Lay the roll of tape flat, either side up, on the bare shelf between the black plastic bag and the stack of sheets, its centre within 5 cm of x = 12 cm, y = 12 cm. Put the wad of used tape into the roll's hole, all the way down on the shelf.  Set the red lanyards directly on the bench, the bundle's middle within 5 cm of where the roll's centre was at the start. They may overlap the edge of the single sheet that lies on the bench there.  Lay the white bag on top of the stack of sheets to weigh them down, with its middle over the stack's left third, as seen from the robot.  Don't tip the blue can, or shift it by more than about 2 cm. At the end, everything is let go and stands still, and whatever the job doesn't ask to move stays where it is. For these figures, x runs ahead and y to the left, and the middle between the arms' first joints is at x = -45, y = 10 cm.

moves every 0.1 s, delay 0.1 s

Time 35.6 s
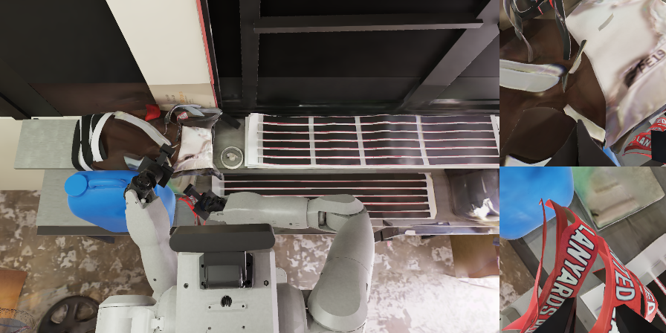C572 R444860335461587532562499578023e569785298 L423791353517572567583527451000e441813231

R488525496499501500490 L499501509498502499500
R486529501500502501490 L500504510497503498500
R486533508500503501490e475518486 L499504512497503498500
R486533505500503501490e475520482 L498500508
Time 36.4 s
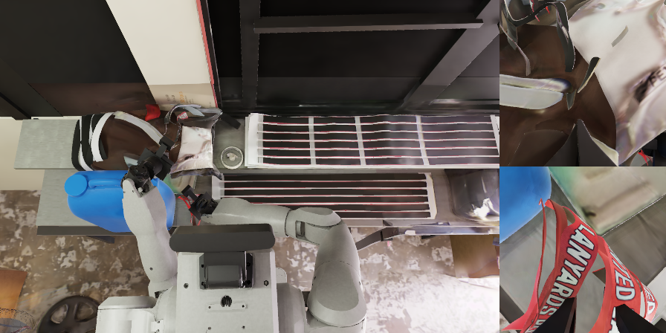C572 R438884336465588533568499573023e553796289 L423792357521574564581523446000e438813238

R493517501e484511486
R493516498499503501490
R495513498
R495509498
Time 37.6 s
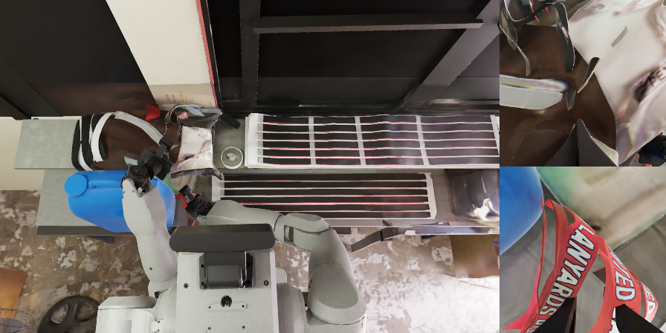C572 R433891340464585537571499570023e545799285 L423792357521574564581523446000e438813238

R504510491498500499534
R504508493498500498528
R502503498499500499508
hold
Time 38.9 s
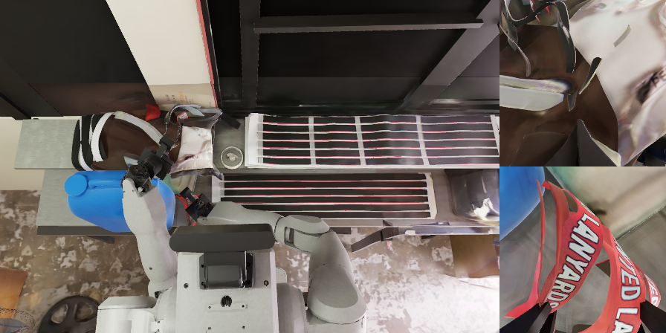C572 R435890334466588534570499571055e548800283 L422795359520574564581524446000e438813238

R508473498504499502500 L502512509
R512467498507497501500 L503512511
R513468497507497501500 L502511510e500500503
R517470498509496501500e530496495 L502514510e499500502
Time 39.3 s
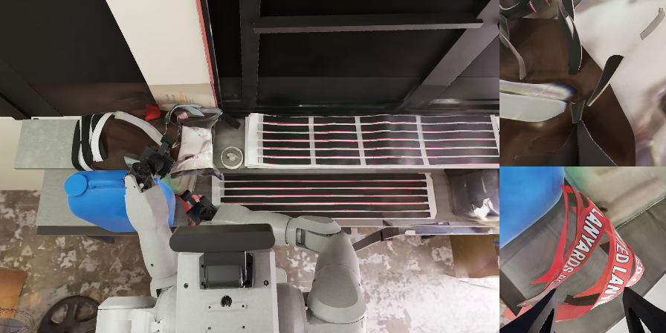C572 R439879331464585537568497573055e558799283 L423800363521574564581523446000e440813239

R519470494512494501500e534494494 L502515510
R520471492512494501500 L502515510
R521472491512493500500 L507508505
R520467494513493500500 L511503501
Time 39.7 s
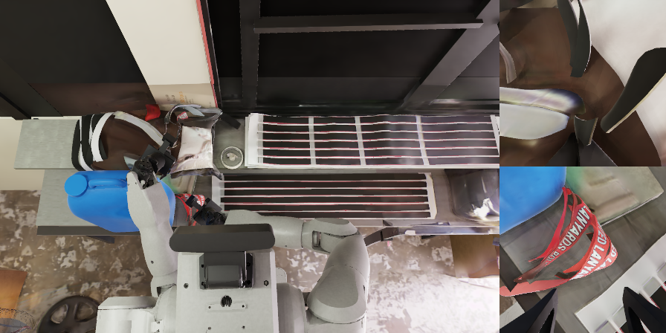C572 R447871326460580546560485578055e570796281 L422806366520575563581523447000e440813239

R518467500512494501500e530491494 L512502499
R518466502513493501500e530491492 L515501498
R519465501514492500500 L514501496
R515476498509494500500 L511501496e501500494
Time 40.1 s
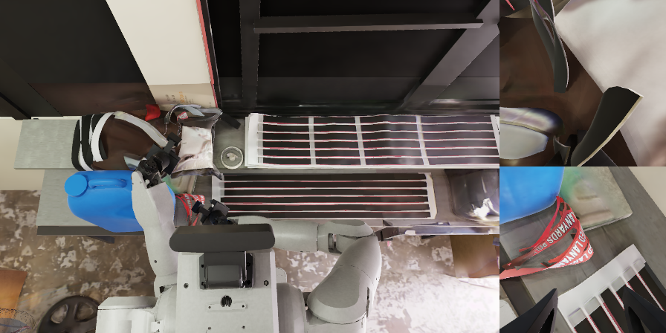C572 R454858326455569557552469579055e581792280 L426806366519574564581525447000e442812238

R515476499510493500507 L515501495e502500494
R515467503515490499507e526487495 L518501494
R516459508518489499500e529484494 L519501493
R521465508517491498500 L519502493
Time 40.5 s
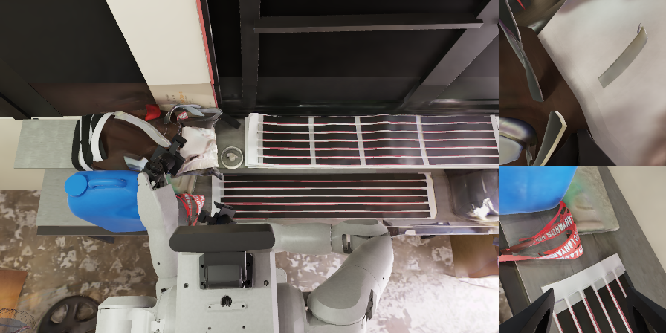C572 R460847325448560561540453579061e592787280 L431805365519574564581525447000e444812236

R519470505516489498500 L514502495
R516469506516488498500e526481496 L508502497
R516463514517490498500e525484492 L491496495
R516463512517491498500 L478491491
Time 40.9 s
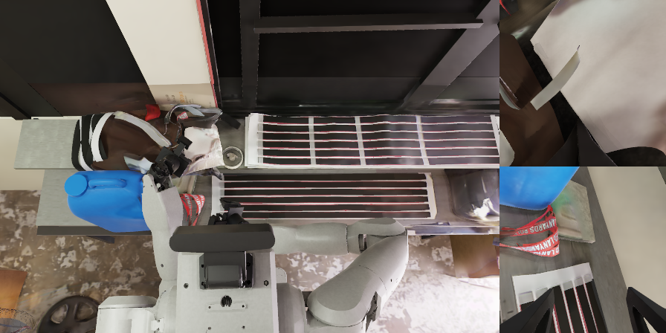C572 R468837328442547566526433570061e602779279 L434805363521574564581523446000e444812234

R514471503515488497500 L477483486
R514470505515488497500e524481492 L477478482
R515464515517489498500e522484487 L485476479
R516464514518491499500 L487476478
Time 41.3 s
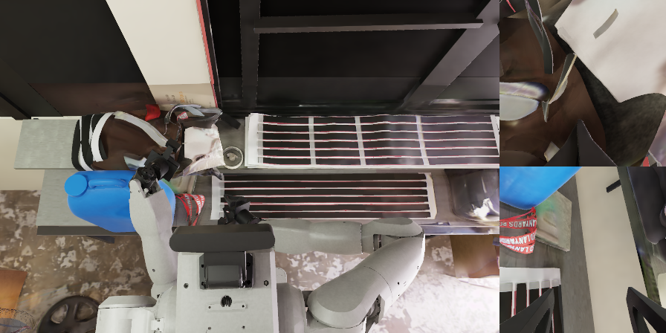C572 R473825331433535566512418556061e610772277 L426797356522574563581522446000e439813233

R513475506515489497500 L486477478
R510472513516489498500e515485494 L484477478
R508466525518491498500e511490495 L490487487e497500500
R508466529519493499500 L496495497e506500502
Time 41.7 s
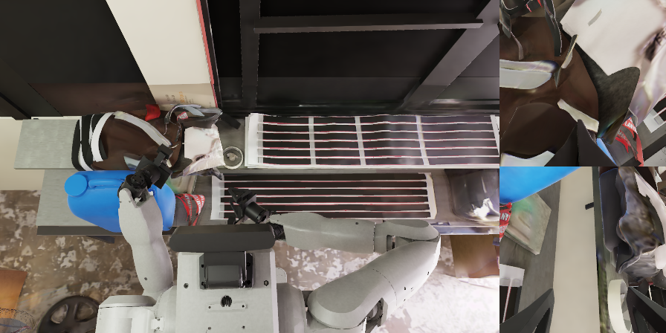C572 R477815336426523563502407537061e616767276 L422788348521574564581523446000e434813231

R502477523516492499500
R500480526514493499500 L502501501
R499479525513495500500e498500505 L501500501
R498483514508497501500e498503499
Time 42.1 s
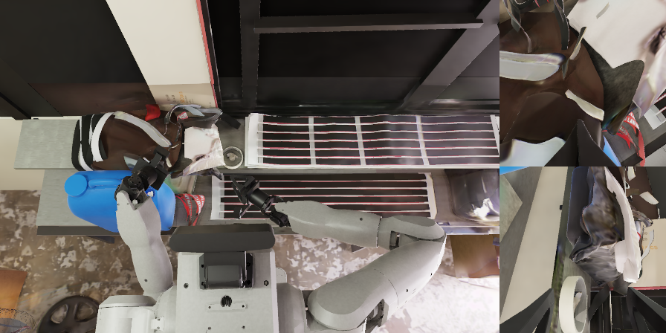C572 R479810345421513559497402518061e617764277 L421789348521574564581523447000e434813231

R497489509505497501500
R495495504504496500500
R495491507505496500500
R496489509505497500500
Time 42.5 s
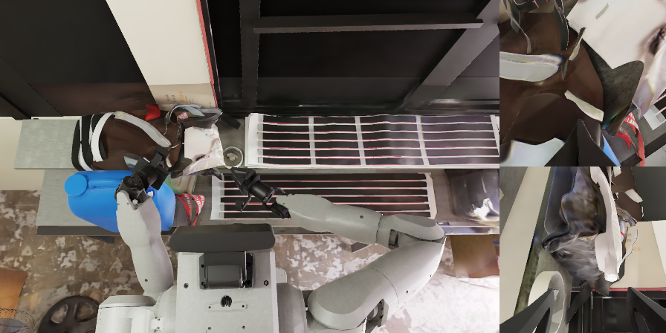C572 R479808348420510559497401512061e617764277 L421789348521574564581523447000e434813231

R496488509505497500500
R495488508505497501500
R496488507505497501500
R496489506504497501500
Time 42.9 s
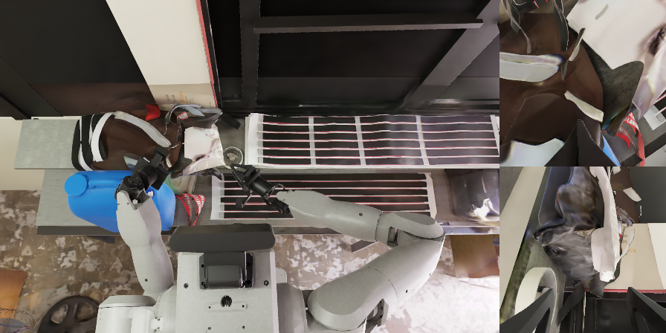C572 R479806351418507557496400506061e616764279 L421789348521574564581523447000e434813231

R496489506504498501500
R495490503503498501500
R495491501
R496492500
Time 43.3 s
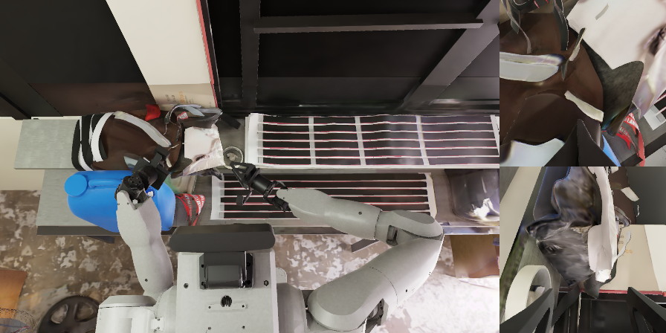C572 R479806352418506557495400504062e616764280 L421789348521574564581523447000e434813231

R496492500
R496493500
R496493500
R497494500
R498496500
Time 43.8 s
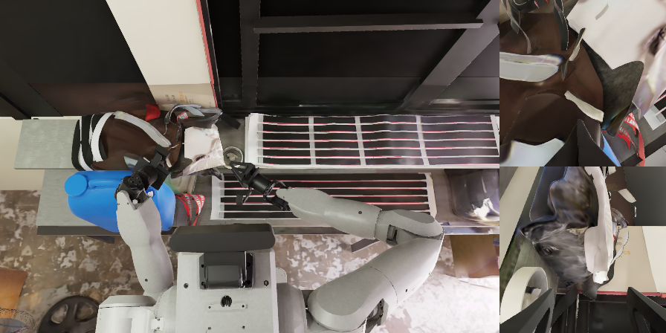C572 R478805352417505556496400503062e616764280 L421789348521574564581523447000e434813231

hold
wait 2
R488497507
R476494515
R471493517
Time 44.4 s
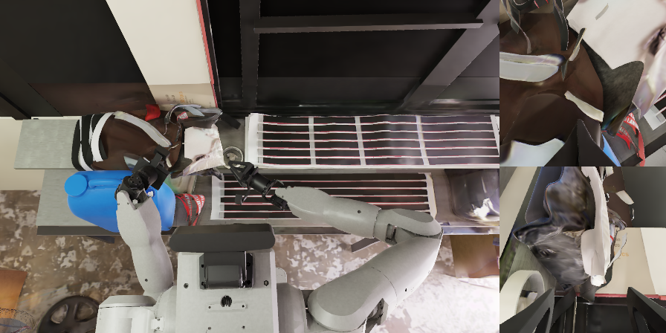C572 R474804354417505555496400502062e613765282 L421789348521574564581523447000e434813231

R475495515
R481501514
R484503514
R491503509
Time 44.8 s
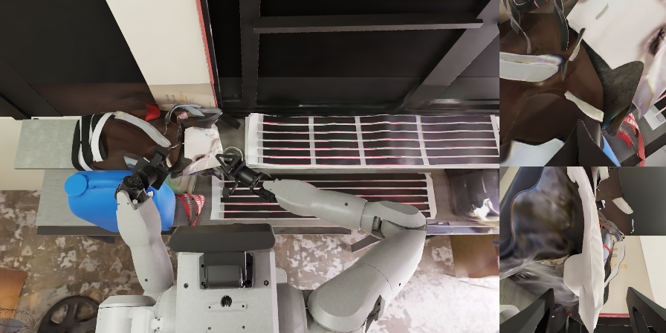C572 R465802359416503555497400502062e606768288 L421789348521574564581523447000e434813231

R496500504
hold
R502501501499501500460
R502501501499501500460
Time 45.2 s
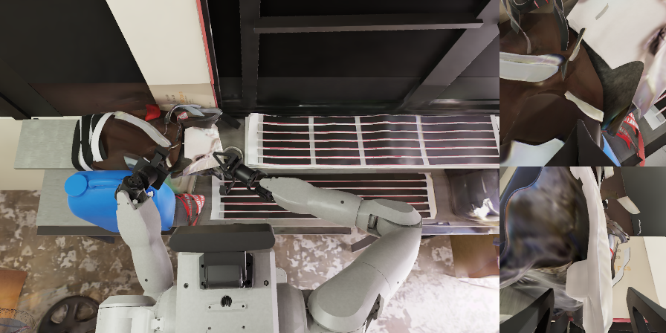C572 R464802360416503555497400502047e604769289 L421789348521574564581523447000e434813231

R502501502499501500460
R501500501500501500472
R501498501501500500478
R501498501501500500478
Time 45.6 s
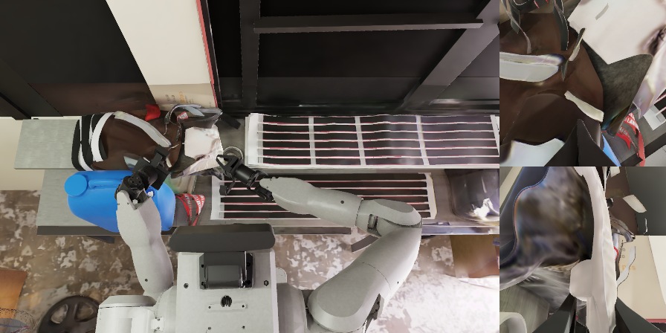C572 R464804361417506555496400503023e604769289 L421789348521574564581523447000e434813231

R500498500500500501478e500503497
hold
hold
R505486493
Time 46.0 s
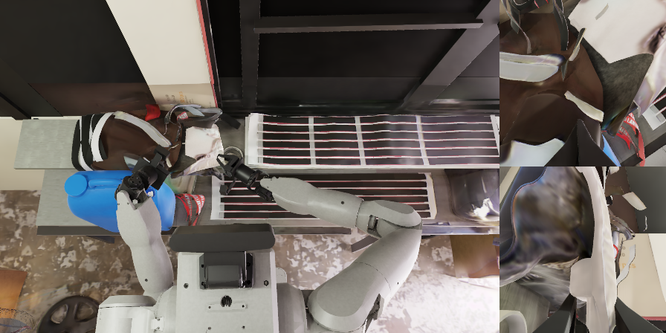C572 R464804361417505556496400504023e606769288 L421789348521574564581523447000e434813231

R511473488
R510476491
R504483500
R499490504
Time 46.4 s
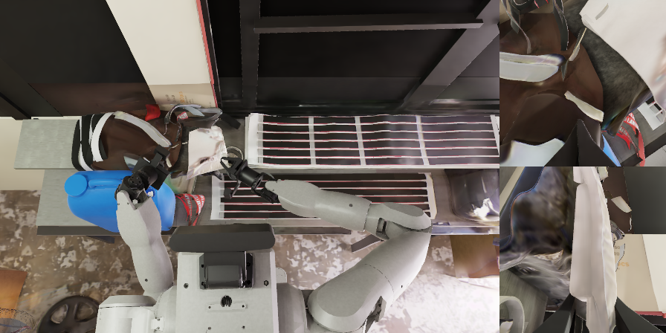C572 R469800358418508556494400505023e610766286 L421789348521574564581523447000e434813231

R496491501
R496490501
R496491501
R497492500
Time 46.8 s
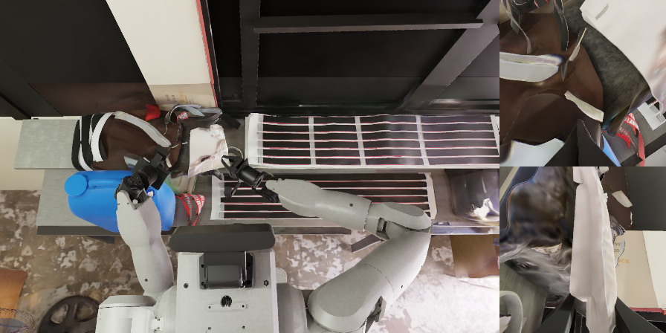C572 R469799358418507556495400504023e610766286 L421789348521574564581523447000e434813231

R498495499
R499498499
hold
hold
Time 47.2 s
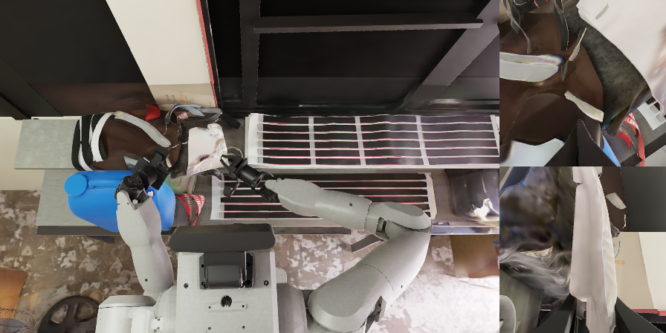C572 R468798358417506556496400504023e611765285 L421789348521574564581523447000e434813231

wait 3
R513500495
R527500489500501500490
R538501485
R531506492499502498490
R530508496499506498490
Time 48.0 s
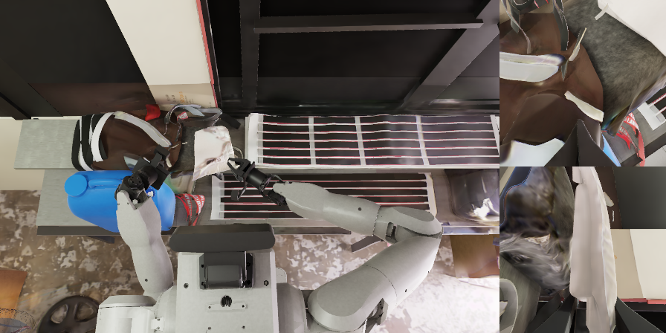C572 R479797355418505557496400503023e617762280 L421789348521574564581523447000e434813231

R532505495500508500490
R537503491500508501490
R529506496499506499490
R531508501499510499490e511497479
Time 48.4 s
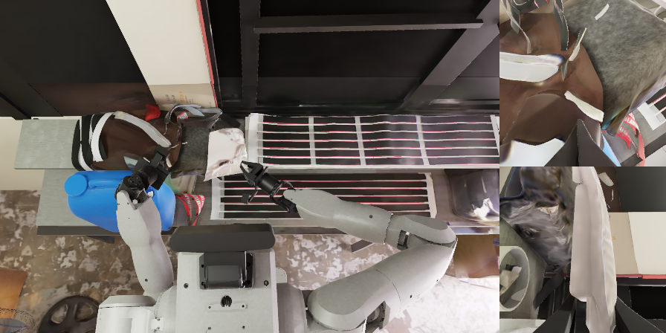C572 R490798352423504564497400503023e623759273 L421789348521574564581523447000e434813231

R534506501500512500490e511498477
R536507496500513501490
R539516494498514499490
R542515499498516499490
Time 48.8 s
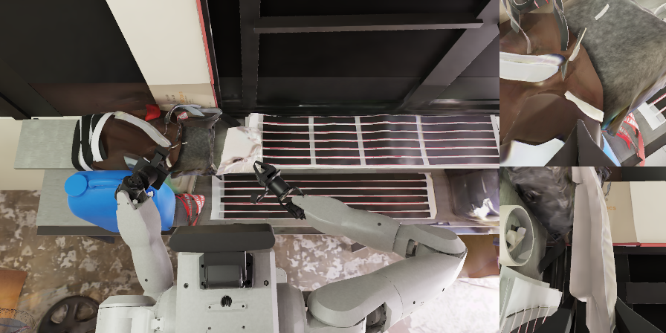C572 R502799353435503576499400502023e627758266 L421789348521574564581523447000e434813231

R532510500499512499490
R531510499500513499490
R535511500500516500490
R527511498500512500490
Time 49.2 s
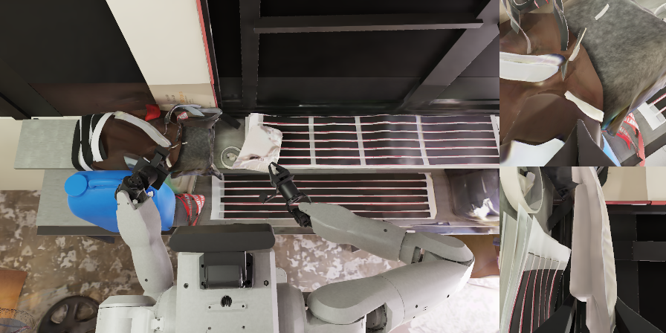C572 R515802355453502588500400502023e629757261 L421789348521574564581523447000e434813231

R527513497499512499490
R533513499500515499490
R528510500500512499490e500507485
R525516499499510499490e499509484
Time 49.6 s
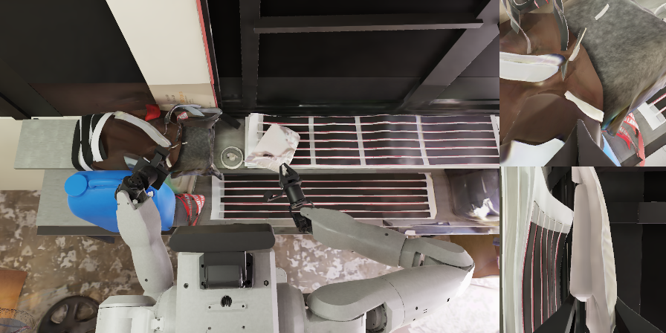C572 R526805356469501595500400501023e629759257 L421789348521574564581523447000e434813231

R525521496499510499490
R525524495498510499490
R514522496498505499490
R506516498
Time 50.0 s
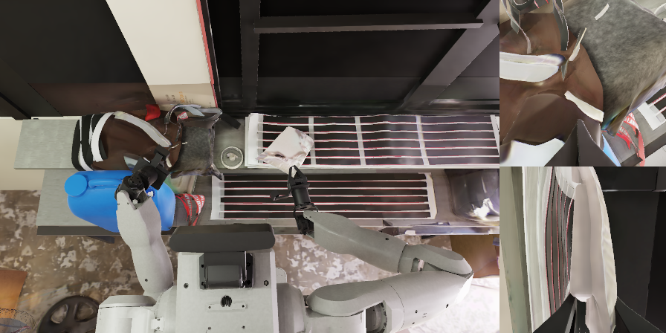C572 R535812355481503598499400503023e628762252 L421789348521574564581523447000e434813231

R503513500e495511492
R502512500e495511491
R502513497500501500490
R500513495
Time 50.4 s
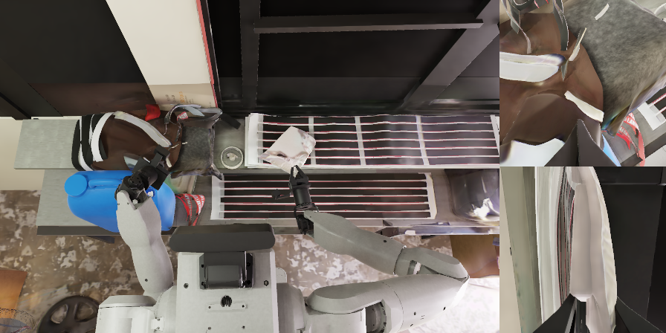C572 R536816355481502598500400502023e627765250 L421789348521574564581523447000e434813231

R500508497
R501506499
R502508499
R501509499
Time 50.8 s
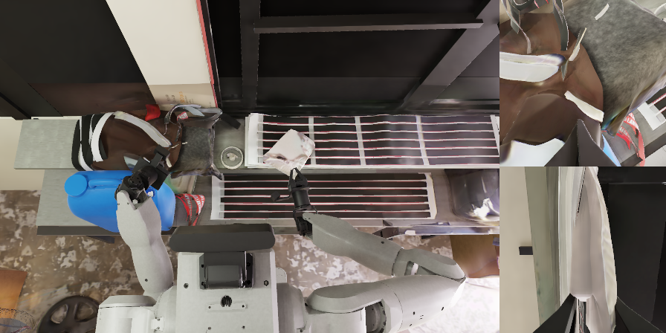C572 R536818355482502598500400502023e626767249 L421789348521574564581523447000e434813231

R500506498e497506492
R500505498e498504492
R500505496499500499526
R500506496498499499526
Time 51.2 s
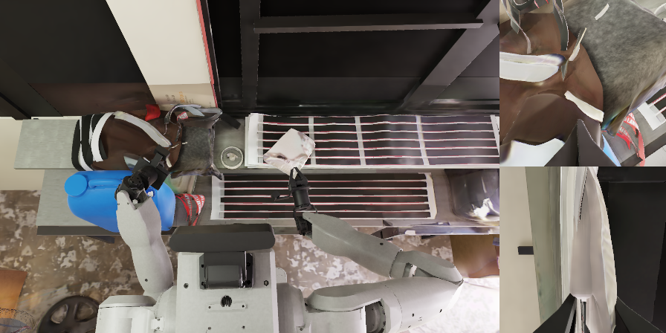C572 R535819355482500598500400500025e625768248 L421789348521574564581523447000e434813231

R501505498498500499522
R503512497496500499500
R502511497496500499500
R502507498
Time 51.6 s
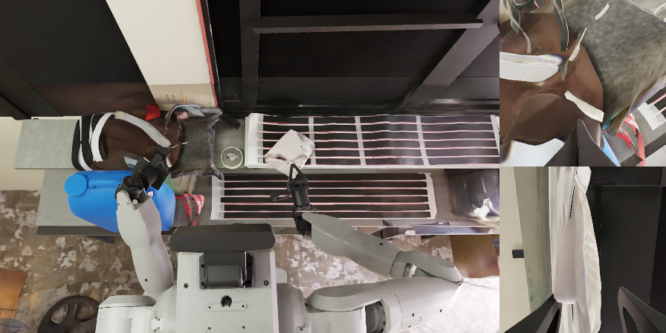C572 R535817356481499598501400499047e625768248 L421789348521574564581523447000e434813231

R501504499
R501503499
R501502499
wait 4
R503501487 L500500499500500500540
R505500473 L500500500500500500540
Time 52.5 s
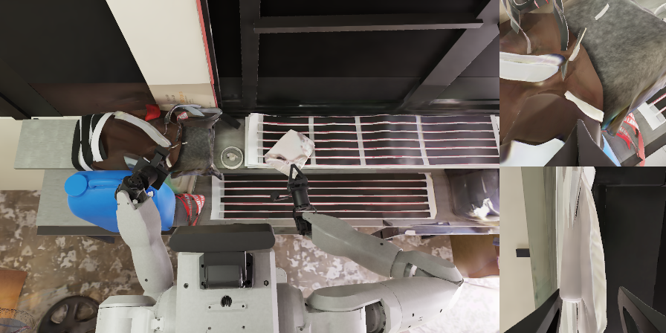C572 R535817355481500598500400500047e626767247 L421789348521574564581523447009e434813231

R507499465500500500540 L500500500500500500540
R506499466499500500540e508491475 L500500500500501500540
R505498477499500499528e504496479 L500500500500500500540
R503493481500500499509 L500500500500500500532
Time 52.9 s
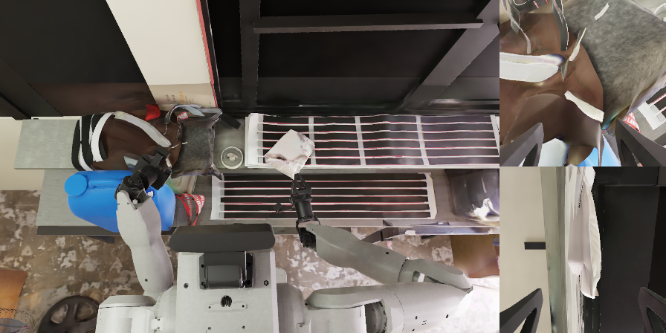C572 R537817344481500598500400500084e629764242 L421789348521574564581523446066e434813231

R502493483 L500500500500500500515
R502489490 L500500500500500500505
R502491492
R501492494e501498488
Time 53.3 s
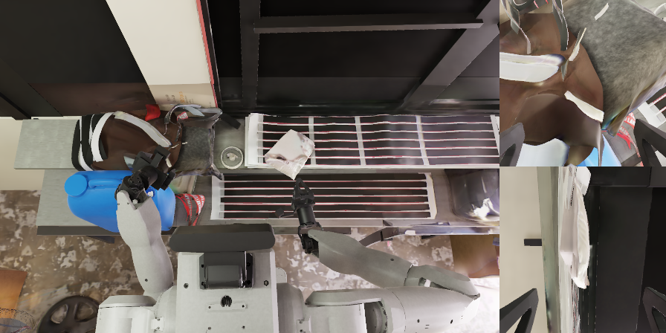C572 R538814339480501598499400501089e631762238 L421789348521574564581523446088e434813231

R502494494e500500487
R500497491
R499499489
R500497492
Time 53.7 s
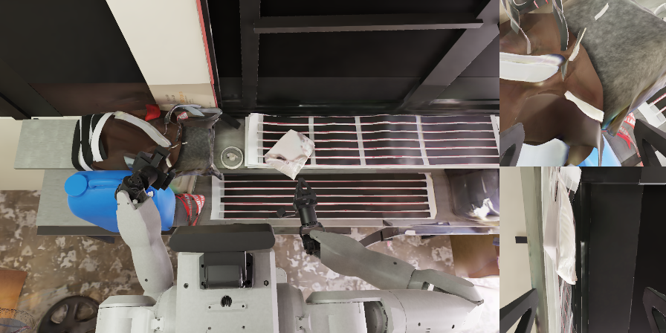C572 R539810337481500598500400500089e632760235 L421789348521574564581523446088e434813231

R501496496
R501498498e499502492
Re498504493
R499502497
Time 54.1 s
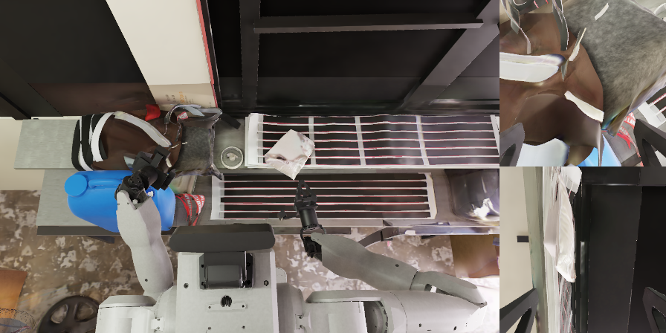C572 R541809337482500598498400499089e632759233 L421789348521574564581523446088e434813231

R496502497
R498499500
hold
hold
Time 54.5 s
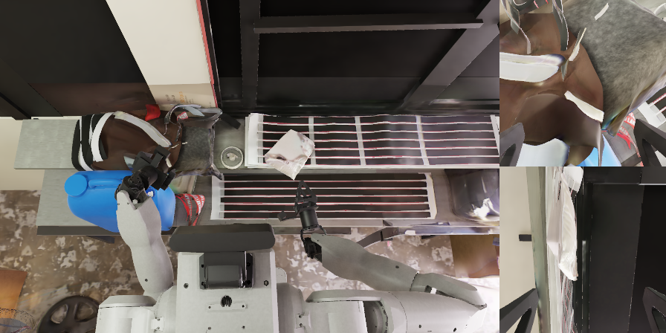C572 R540810336481501598499400500089e632760232 L421789348521574564581523446088e434813231

hold
hold
hold
hold
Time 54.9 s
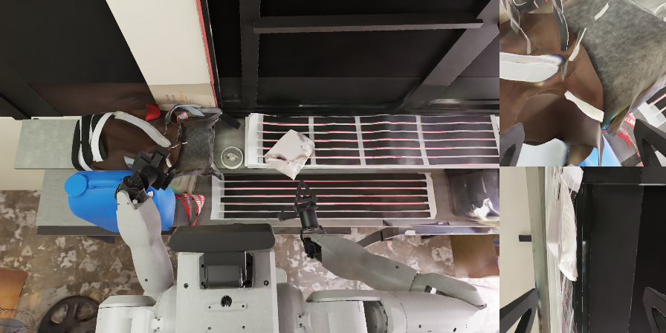C572 R540810336481500598499400500089e632760232 L421789348521574564581523446088e434813231

hold
hold
hold
hold
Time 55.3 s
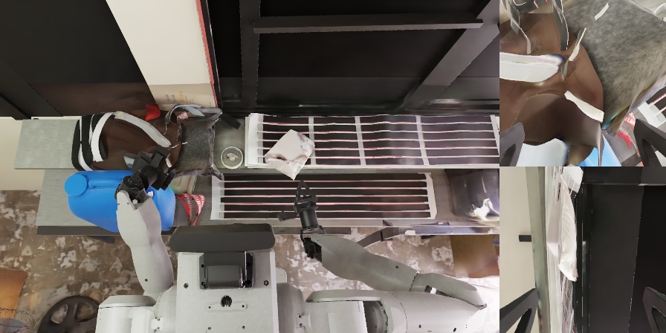C572 R540810336481500598499400500089e632760232 L421789348521574564581523446088e434813231

hold
hold
hold
hold
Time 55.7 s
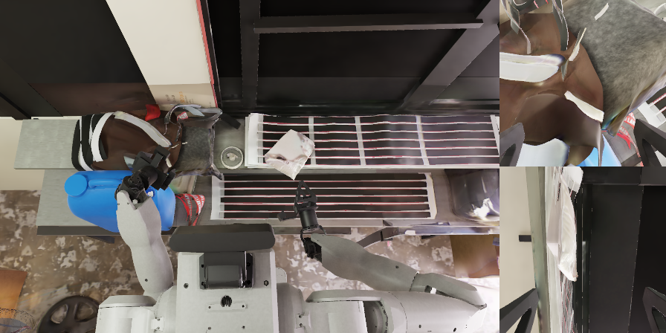C572 R540810336481500598499400500089e632760232 L421789348521574564581523446088e434813231

done
